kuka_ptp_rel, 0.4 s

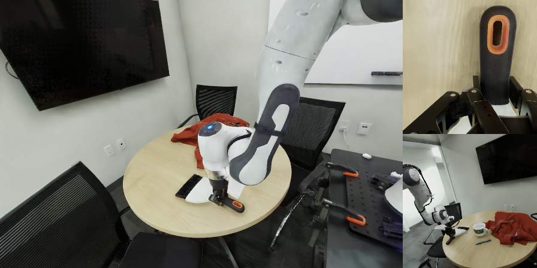R joints 25 42 -4 -118 -11 156 31, 526 187 23, 0 -13 -99, 0 99 -13, 37. Camera 295 570 570, 54 -69 -47, -82 -56 -11

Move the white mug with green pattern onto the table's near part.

PTP_REL {A1 -0.48, A2 -0.20, A3 0.33, A4 -0.22, A5 0.23, A6 0.16, A7 -0.45}
GRIP(60.1)
